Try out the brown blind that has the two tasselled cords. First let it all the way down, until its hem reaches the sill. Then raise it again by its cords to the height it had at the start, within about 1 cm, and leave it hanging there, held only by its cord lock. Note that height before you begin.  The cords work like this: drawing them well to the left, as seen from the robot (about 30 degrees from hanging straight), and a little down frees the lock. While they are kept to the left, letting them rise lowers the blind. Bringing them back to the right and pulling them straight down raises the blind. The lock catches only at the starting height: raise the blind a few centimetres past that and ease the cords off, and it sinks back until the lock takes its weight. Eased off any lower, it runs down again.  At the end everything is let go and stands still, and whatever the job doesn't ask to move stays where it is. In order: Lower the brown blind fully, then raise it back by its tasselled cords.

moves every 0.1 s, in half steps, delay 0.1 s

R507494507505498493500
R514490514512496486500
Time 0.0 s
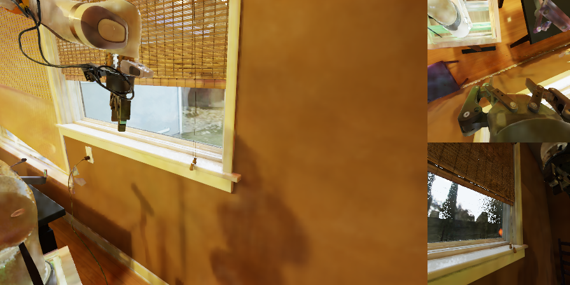C518 R423538413480598504444485582089e385466301

R525482525521494475500
R534476528528490464500
R539472525531490458500
R539470521533488456500
R541470519535488455500
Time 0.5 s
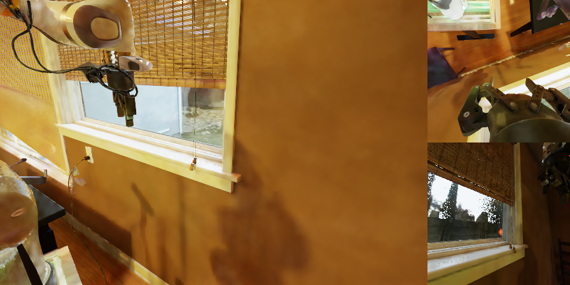C518 R428535420494598517439483578089e382468299

R541470519535488455500
R543470519533490456500
R543470519532490454500
R543470521532490454500
R543470521532488454500
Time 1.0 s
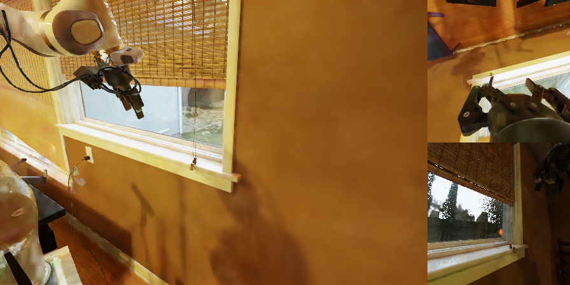C518 R435529427517591538431484570089e376473292

R545470519532488454500
R545470519532490454500
R545470519531490456500
R545468519530490454500
R545468519529492456500
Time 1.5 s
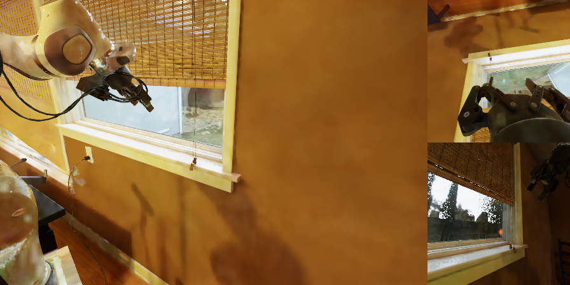C518 R441524434535574558423488562089e372477288

R544472515525494461500
R537476509520496465500
R529482504513496474500
R525484505509496479500
R523484507510496481500
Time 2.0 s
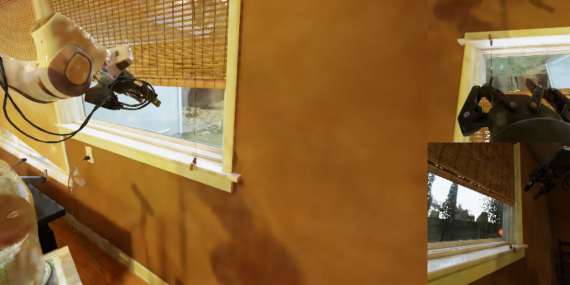C518 R446520437544557569419493558089e370477290

R523484509509496479500
R524486511509498479500
R526488513509498479500
R524490511508498483500
R519492508504498487500
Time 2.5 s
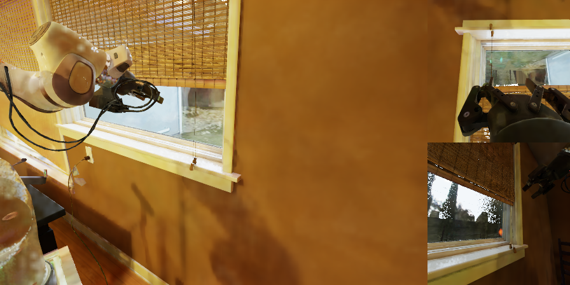C518 R449518439548547574417497556089e369476292

R515494504501498490500
R510494503499498492500
R510494501499500492500
R510494501499500494500
R508496501
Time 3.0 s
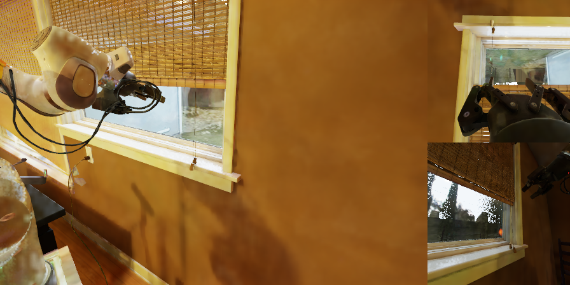C518 R450517440549545575417498555089e369475294

R506498501
hold
hold
hold
hold
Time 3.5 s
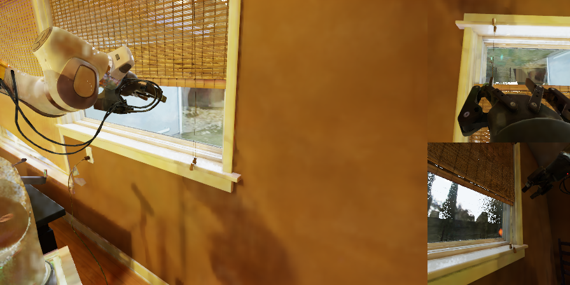C518 R451517439550544575417500556089e369475296

hold
R523500519500500500493
R547502536500500500493
R549504538500500500495
R563506550498498502492
R568508560498498502492
R575506565499498504494
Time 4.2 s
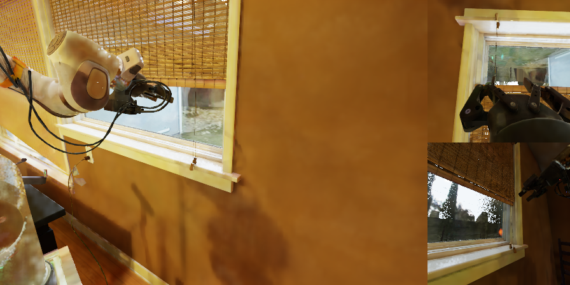C518 R458518443551544574417501556076e373471303

R584506570499498504492
R586506574499498504492
R582506570501498504494
R560504557
R549504550500496502492
